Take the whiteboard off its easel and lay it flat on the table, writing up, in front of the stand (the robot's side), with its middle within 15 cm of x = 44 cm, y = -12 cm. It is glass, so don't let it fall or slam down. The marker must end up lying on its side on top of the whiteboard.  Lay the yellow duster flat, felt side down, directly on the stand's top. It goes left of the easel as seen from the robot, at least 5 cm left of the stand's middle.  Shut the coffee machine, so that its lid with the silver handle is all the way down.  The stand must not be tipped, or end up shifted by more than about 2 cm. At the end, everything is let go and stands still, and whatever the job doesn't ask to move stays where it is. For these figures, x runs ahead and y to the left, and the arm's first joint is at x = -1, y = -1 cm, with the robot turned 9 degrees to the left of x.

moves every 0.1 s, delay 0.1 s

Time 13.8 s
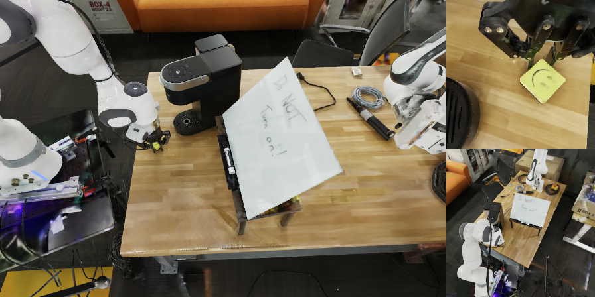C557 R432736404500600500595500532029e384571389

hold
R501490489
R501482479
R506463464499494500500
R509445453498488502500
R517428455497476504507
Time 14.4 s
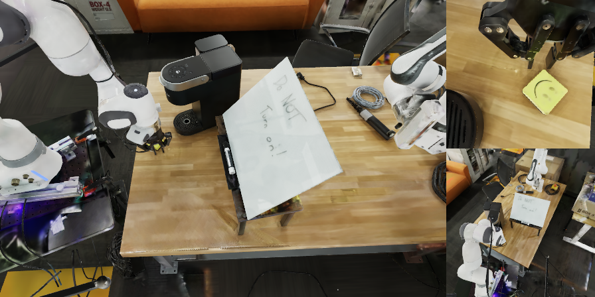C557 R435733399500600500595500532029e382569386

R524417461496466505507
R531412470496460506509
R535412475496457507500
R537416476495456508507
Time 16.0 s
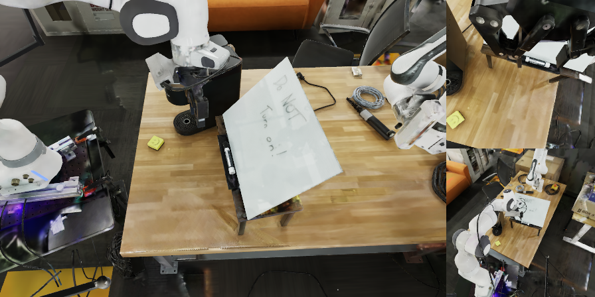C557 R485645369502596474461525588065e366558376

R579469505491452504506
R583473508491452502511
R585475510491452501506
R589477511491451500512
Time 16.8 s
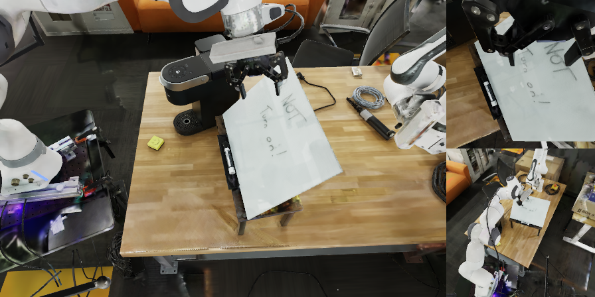C557 R529627371530591473408535515087e390575377

R568510495497470497500
R547509502499480498500
R530504508501487498500
R517500513501491499500
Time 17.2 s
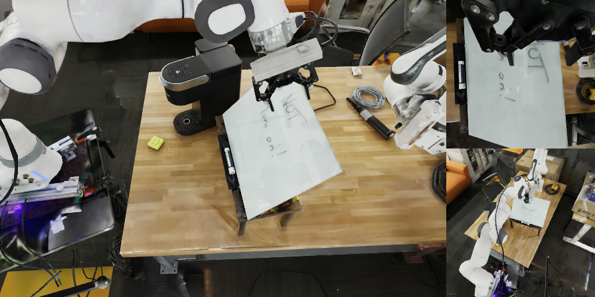C557 R546630366538590477407537490088e402588374

R509497514502493500500
R505497514502495501500
R503499513502495501500
R503500510501496501500e504507503
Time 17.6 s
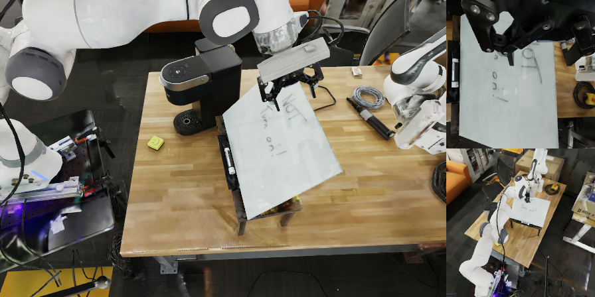C557 R549629367540589479408538486088e404593374

R502501507
R501501503
hold
R499499498
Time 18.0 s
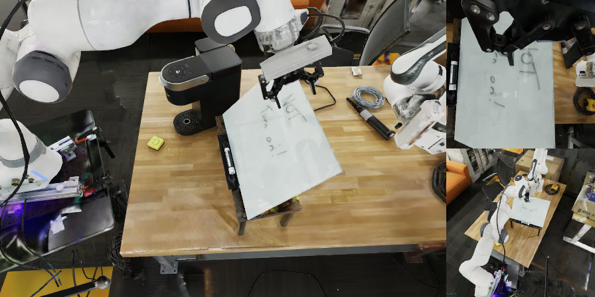C557 R549630370540590482409537484088e406595375

R499499497
R498499498
R498499499
hold
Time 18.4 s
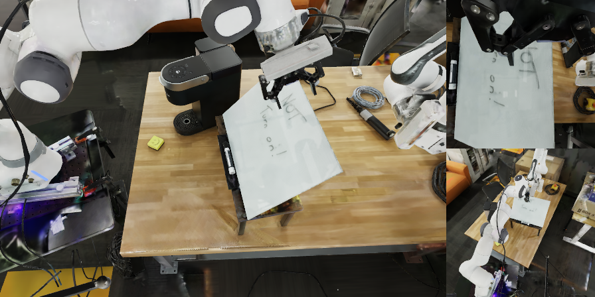C557 R550630369540590481409537484088e406596375

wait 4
R502511497
R506522495500501499500
R510531493
R513535492
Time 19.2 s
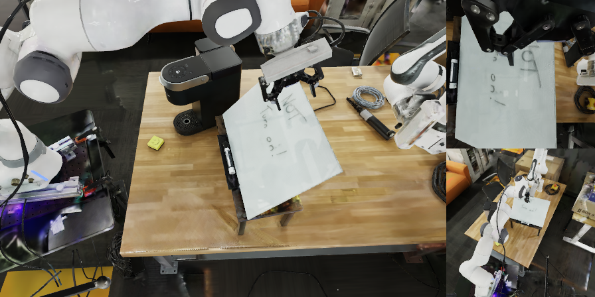C557 R550632369539590480408536484088e406596375

R513533493
R512529494
R510519496
R508510498
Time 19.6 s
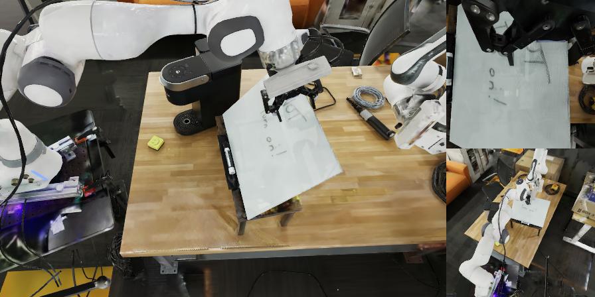C557 R552641367539590480408536483088e407598374

R505505499501501497460
R504503499501501497460
R501495499501501498460
R495489499501501500460
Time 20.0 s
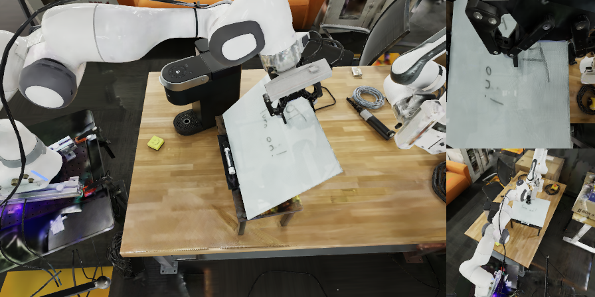C557 R553641367541589481409538483071e407599374

R489485498501502502460
R486480498501501503460
R482477497500501504463
R479475497500501505468
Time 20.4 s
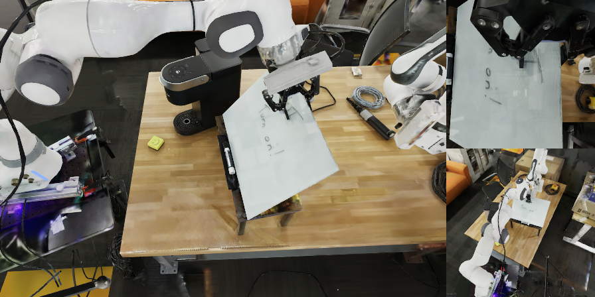C557 R551636367540590480408537483055e406596374

R472473496500501507473
R467472495499501509478
R460474493499500511483
R457476493499500513489
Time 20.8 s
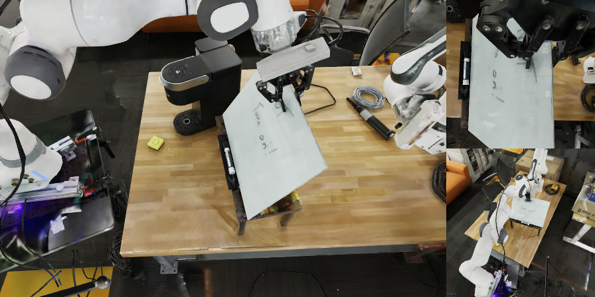C557 R543628365533592479406530484034e404592374

R455481493498500513494
R455485492498500513500
R453488492498500513500
R450490491498500513500
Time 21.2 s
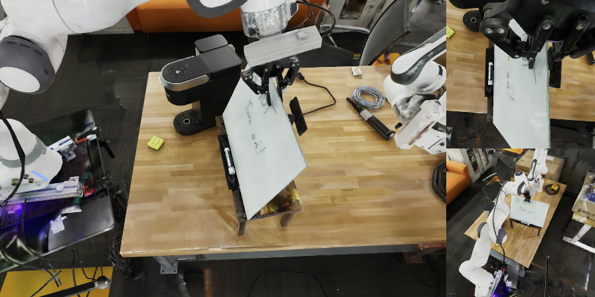C557 R531621363522595477403518484025e400587374

R447493490498499512500
R446496489498499512500
R448499489498499512500
R450501489497500512500
